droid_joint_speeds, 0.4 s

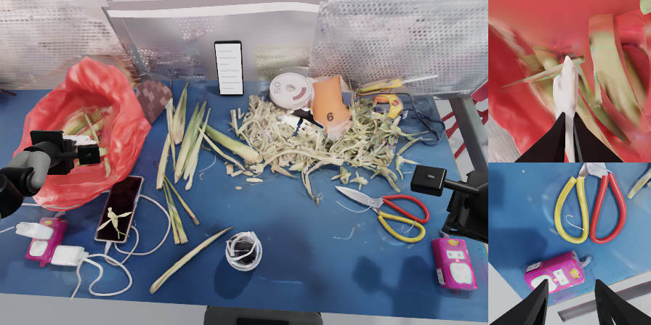R joints -28 84 -36 -129 6 55 -60, 371 -337 135, 0 0 -100, 90 -44 0, 40. L joints -13 56 -10 -78 -40 -4 -28, 553 496 75, 70 13 -70, -71 4 -70, 6. Camera 227 0 638, 45 8 -89, 5 -100 -6

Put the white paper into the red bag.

[0.00, 0.00, 0.00, 0.00, 0.00, 0.00, 0.00, 0.54, 0.00, 0.01, 0.00, 0.00, 0.01, 0.00, 0.01, 0.98]
